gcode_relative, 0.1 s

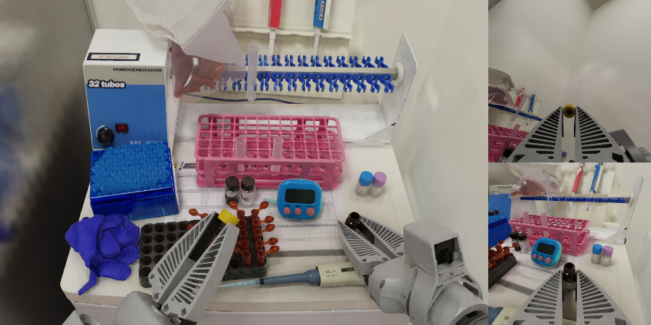R 615 -139 22, 85 29 -43, 32 -95 -1, 23. L 521 62 165, 65 -59 48, -76 -58 31, 21. Camera 230 53 612, 66 -4 -75, -4 -100 2

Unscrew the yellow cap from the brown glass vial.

T1 G91 G1 X-0.2 Y0.6 Z-0.3 A-0.1 B0.0 C0.1 S19.1
T2 G91 G1 X-0.5 Y0.6 Z0.3 A0.0 B0.0 C0.0 S17.5
